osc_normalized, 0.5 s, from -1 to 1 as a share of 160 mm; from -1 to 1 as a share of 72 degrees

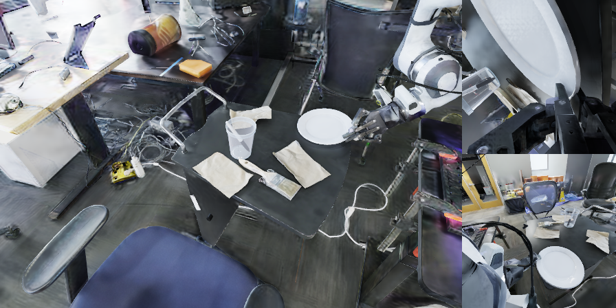R 385 -159 27, 70 43 -57, -68 15 -72, 10. Camera 428 600 591, 33 -64 -69, -89 -45 -2

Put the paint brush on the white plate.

[-0.066, 0.020, 0.085, -0.107, 0.049, 0.012, 0.42]
